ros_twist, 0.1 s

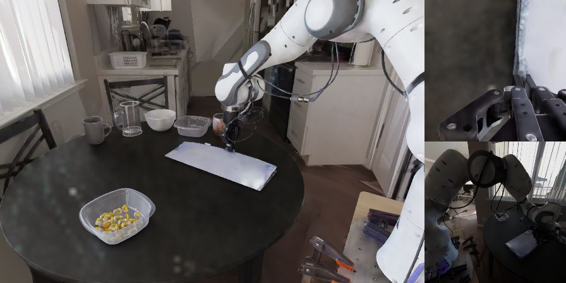R 625 -294 37, 0 0 -100, 4 100 0, 9. Camera 133 583 514, 51 -76 -41, -83 -56 0

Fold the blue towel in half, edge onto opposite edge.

twist: {linear: {x: 0.000, y: 0.000, z: 0.000}, angular: {x: 0.00, y: 0.00, z: 0.00}}
gripper: {position: 0.000}
